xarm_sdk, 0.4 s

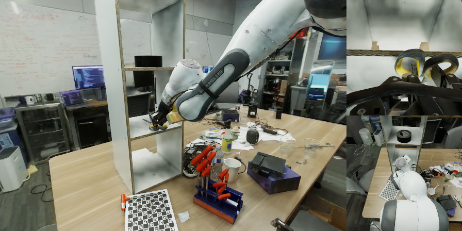R 726 62 355, 59 3 -80, -3 100 1, 22. Camera 82 436 628, 78 -56 -29, -58 -81 0
arm.set_servo_cartesian([725.6, 61.7, 355.2, 179.5, 36.5, -178.3])
arm.set_gripper_position(236)

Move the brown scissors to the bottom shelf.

arm.set_servo_cartesian([716.2, 61.5, 361.4, 179.9, 36.1, -177.6])
arm.set_gripper_position(3)
